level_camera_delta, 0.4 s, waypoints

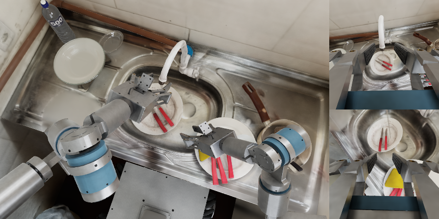R 85 797 134, -34 89 30, 84 15 52, 44. L -15 618 249, 31 77 56, 88 0 -48, 51. Camera 912, 0 96 26, 100 0 0

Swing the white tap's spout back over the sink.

R500500500500500500502 L495490491499500499504
